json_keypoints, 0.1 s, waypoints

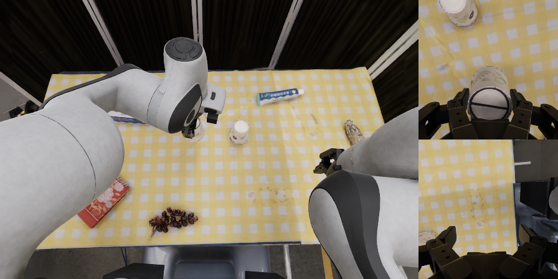R 325 -257 309, -4 1 -100, -100 0 4, 85. L 530 62 186, 0 1 -100, -99 15 0, 56. Camera 220 -5 853, 37 2 -93, 7 -100 0
{"right": {"points": [329.7, -258.3, 428.9, 377.2, -257.7, 306.9, 272.4, -257.2, 311.2]}, "left": {"points": [529.7, 61.3, 306.3, 492.0, 67.7, 186.4, 567.4, 56.6, 186.3]}}

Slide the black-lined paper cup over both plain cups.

{"left": {"points": [543.7, 12.2, 306.3, 505.5, 17.8, 186.6, 580.4, 8.1, 186.1]}}
